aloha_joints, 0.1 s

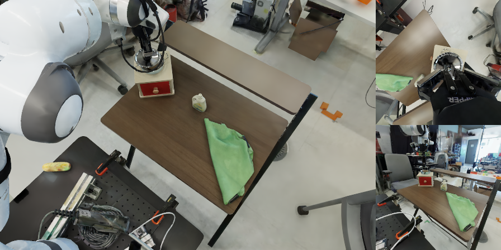R joints 14 40 10 -82 -7 120 58, 667 275 197, -2 2 -100, 53 85 1, 17. Camera 265 -275 915, 35 30 -89, 65 -76 0
[0.248, 0.692, 0.177, -1.425, -0.124, 2.098, 1.014, 0.20]

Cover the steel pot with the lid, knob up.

[0.276, 0.770, 0.153, -1.334, -0.147, 2.098, 1.061, 0.00]
